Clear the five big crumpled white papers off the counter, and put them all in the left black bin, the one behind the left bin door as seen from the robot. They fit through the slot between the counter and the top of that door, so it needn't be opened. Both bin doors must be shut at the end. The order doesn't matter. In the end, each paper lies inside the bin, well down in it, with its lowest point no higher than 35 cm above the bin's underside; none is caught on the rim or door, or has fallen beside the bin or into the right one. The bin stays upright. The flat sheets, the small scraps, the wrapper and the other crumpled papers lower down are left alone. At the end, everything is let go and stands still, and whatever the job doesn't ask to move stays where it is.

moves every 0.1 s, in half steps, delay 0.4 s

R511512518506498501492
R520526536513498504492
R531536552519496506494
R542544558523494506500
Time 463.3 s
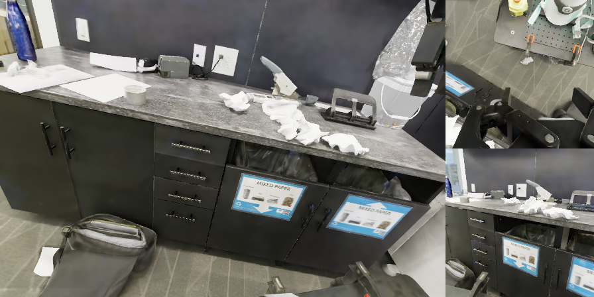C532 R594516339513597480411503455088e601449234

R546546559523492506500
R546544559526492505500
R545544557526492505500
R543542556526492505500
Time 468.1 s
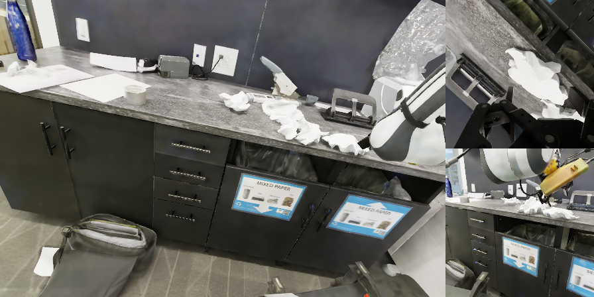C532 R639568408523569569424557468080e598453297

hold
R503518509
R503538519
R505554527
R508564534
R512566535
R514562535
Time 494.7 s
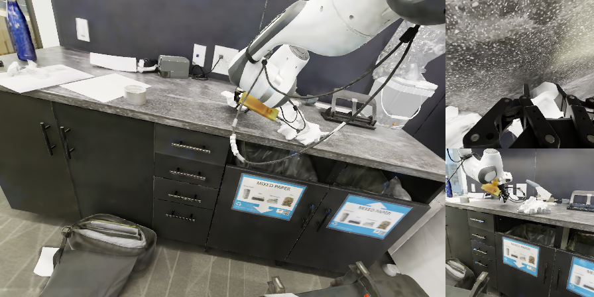C532 R534581454479577561405470505039e566478322

R530490388505518497490
R530490388504518499490
R528488389504518501490
R526488389502516500490
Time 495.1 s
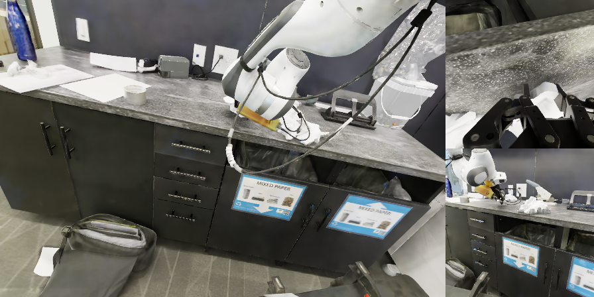C532 R536582441486575565404473511039e564472316

R526486389500516502490
R528486389500516502490
R528484389500518502490
R528486389498518502490
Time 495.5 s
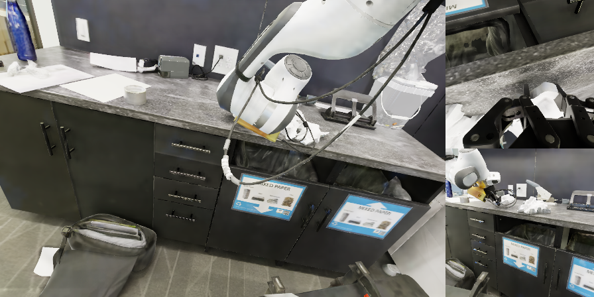C532 R537583430491573567405473517039e563469312

R528488389497518504490
R528488391497516504490
R530488392497518504490
R534492392498518502490e502464443
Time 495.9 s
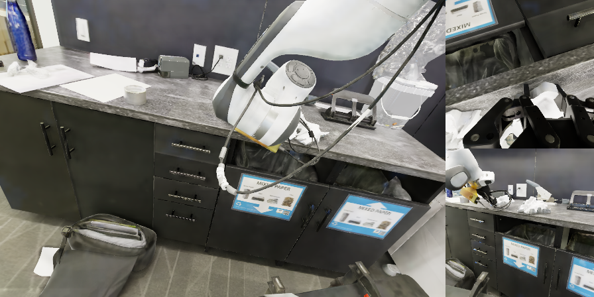C532 R539584417496573568407473524039e562465307

R531492394498518502490
R533500396498518502490
R538506401496520501490
R544522414493520503490
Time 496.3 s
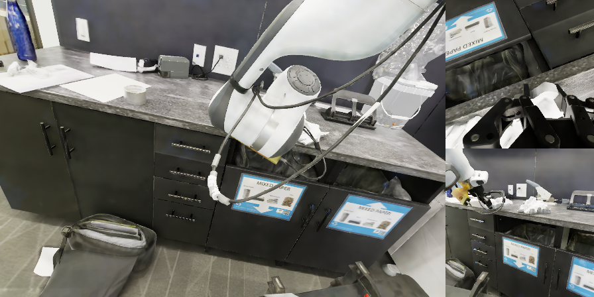C532 R540585407499574567409472530039e561463303

R545532429491520503490
R546544447489520502490e485502491
R546554461487520502490e480512500
R543564475486518501490
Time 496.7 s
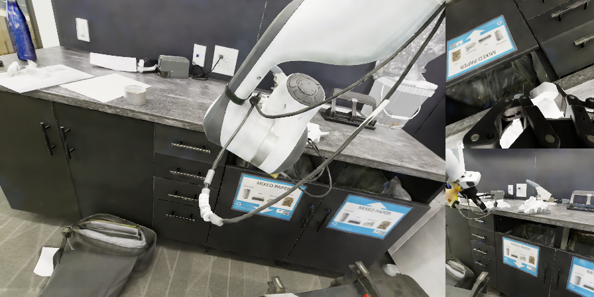C532 R542589394504576565412471539039e559461299

R543570485486518501490
R541572499488518500490
R537570511490516500490
R537570521490516500490
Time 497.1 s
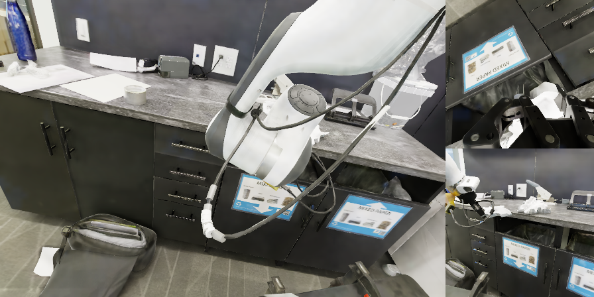C532 R546596388507580559416472547039e558463300

R540570527492514501490
R540568536494514499490
R542566540494512499490e482552544
R541560546496508497490
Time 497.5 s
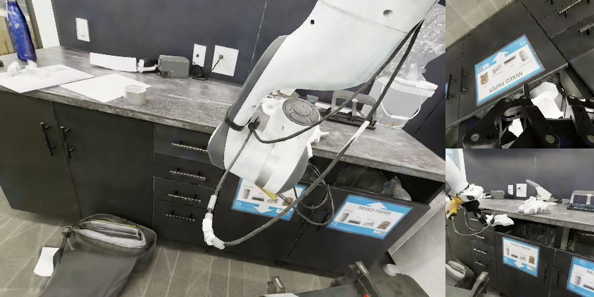C532 R549606388509584554419475553039e555467303

R539552554499506496490
R540540562503504492490
R539532568506502491490
R538524572508500489490
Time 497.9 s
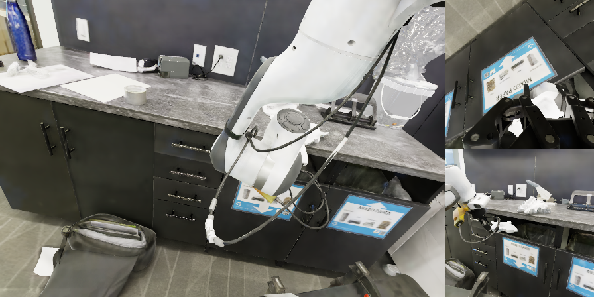C532 R554617393512586549422478558039e552475311

R538520574508496487490
R539518576511496486490
R541516576511494486490
R541514578513494484490
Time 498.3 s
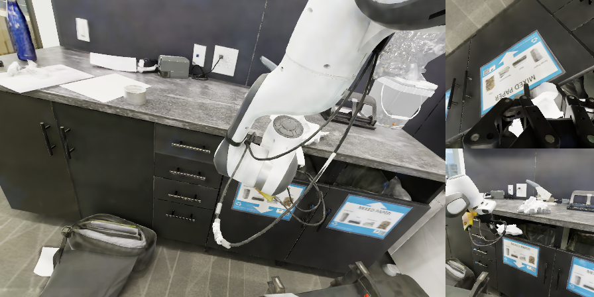C532 R559622402516585551422479559039e550483316

R543512579513492482490
R542508581515492482490
R542508583518492481490
R540508580518492481490
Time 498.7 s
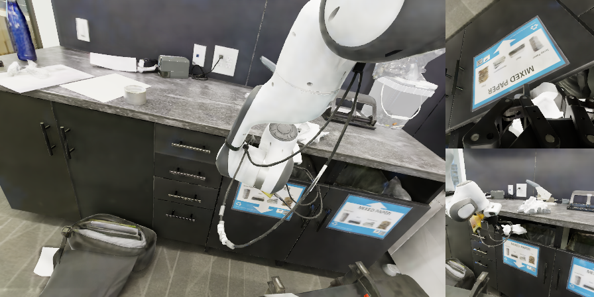C532 R562625411518582554420481557038e549489319

R539506576518494481490
R532504561515494484490
R527500554515494486490
R522498547515494486490
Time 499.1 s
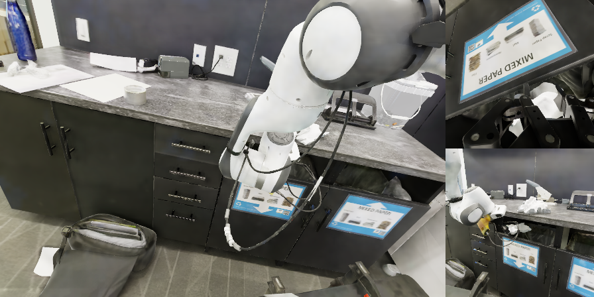C532 R567628421521578559417483553038e548497323

R523494543512496488490e491540504
R522494538512496490490
R519490530510498492490
R516490523510498492490
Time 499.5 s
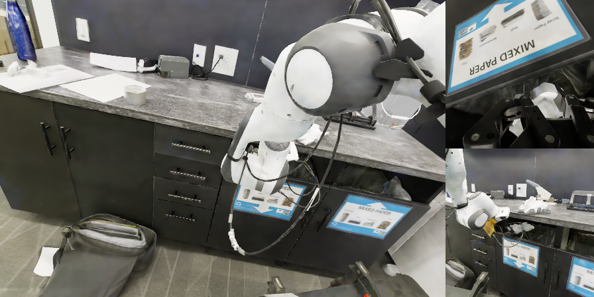C532 R570630430524573564414485549038e547506326

R514490523511498494490
R514488523511498494490
R516490523511500494490e488526498
R517490519509500496490e487522496
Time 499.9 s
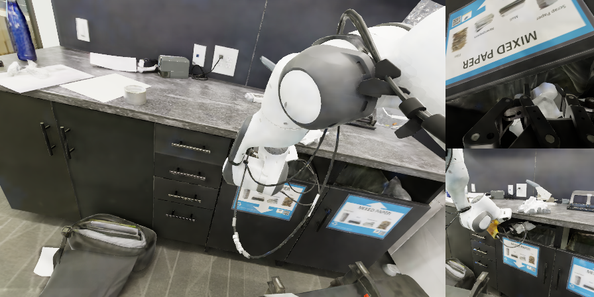C532 R572631434525570567413486548038e547510327

R516488515507500495540
R509488508507500495540
R506488503505502497540
R502486502504502499540
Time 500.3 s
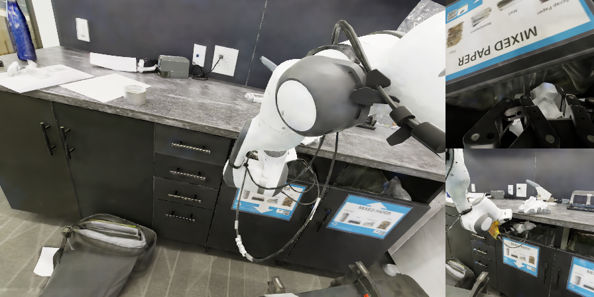C532 R573631436525568569412486546037e547513327

R504486503504502499535
R506488501502502498526
R506492499502502498517
R505496497500502498509
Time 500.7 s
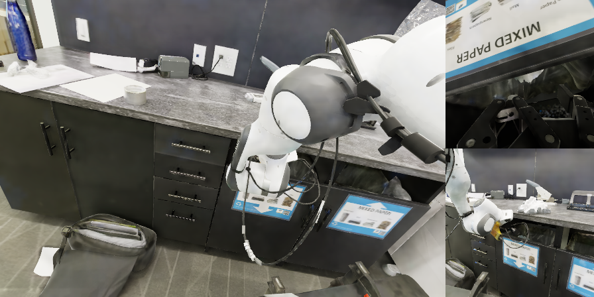C532 R574632437526567570412487545058e546515327

R503500494
R503500494e504496503
R501502494e508494503
hold
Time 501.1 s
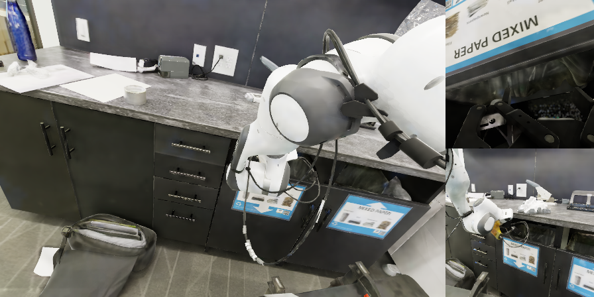C532 R574630438526565571412486545088e545515326

hold
R497496504
R499496506
R501494506
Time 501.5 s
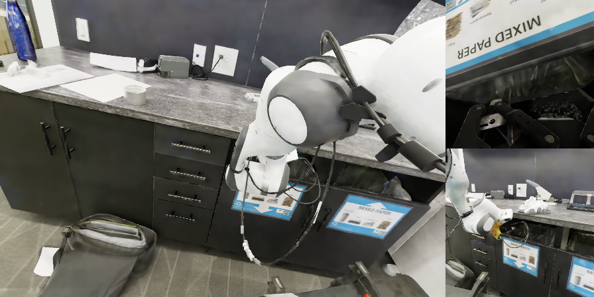C532 R575630437528565571413487547088e544515326

R501494504
R502494502
R500496500
hold
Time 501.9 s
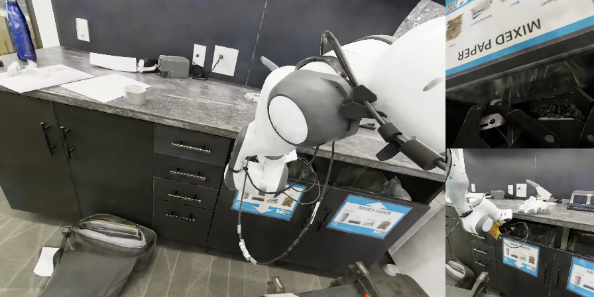C532 R574631437528565571412487546088e545515326

R499500496
R499502496
R501502496
R501500496
